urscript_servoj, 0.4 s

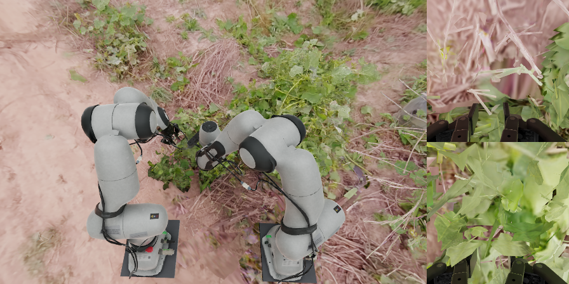R joints 35 38 5 -123 -4 162 -12, 432 68 65, 2 5 -100, 80 -60 -1, 46. L joints 5 36 -6 -121 -33 149 -30, 538 251 78, -5 -33 -94, 87 -48 13, 37. Camera -151 31 1277, 50 0 -87, 3 -100 2
servoj([0.6066, 0.6601, 0.0787, -2.1387, -0.0651, 2.8309, -0.2042]) # right
rq_move(124) # right
servoj([0.0932, 0.6208, -0.1000, -2.1204, -0.5746, 2.6029, -0.5154]) # left
rq_move(150) # left

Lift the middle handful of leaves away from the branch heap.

servoj([0.6305, 0.7027, 0.0571, -2.1036, -0.0756, 2.8412, -0.1880]) # right
rq_move(125) # right
servoj([0.1059, 0.6818, -0.1156, -2.0678, -0.5914, 2.6155, -0.4979]) # left
rq_move(149) # left
